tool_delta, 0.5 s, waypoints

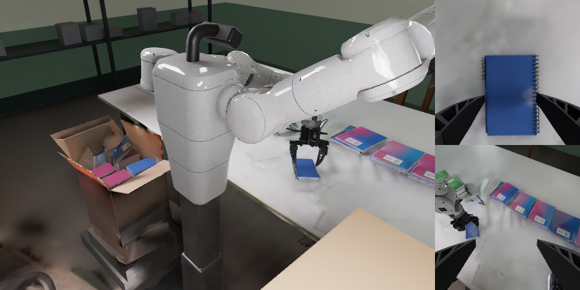R 546 330 874, 16 81 57, 96 0 -28, 89. L 356 742 1085, -1 98 -19, -100 0 6, 88. Camera 779, 0 52 86, 100 0 0

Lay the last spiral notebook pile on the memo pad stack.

R500500500500500500501 L499501521500500500461
